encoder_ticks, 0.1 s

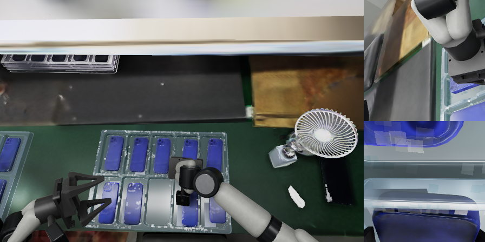R joints -28 25 -52 -98 -82 -31 -78, 459 -22 21, 34 -13 -93, 10 99 -10, 56. L joints -23 91 -48 -114 -8 -54 3, 349 182 237, 35 -91 -21, -62 -6 -79, 71. Camera 305 -25 772, 39 4 -92, 2 -100 -3
1735,2328,1459,931,1116,1694,1166,56,1784,3087,1503,748,1953,1433,2086,71

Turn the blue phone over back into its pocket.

1725,2339,1459,909,1139,1691,1148,56,1784,3087,1503,748,1953,1433,2086,72
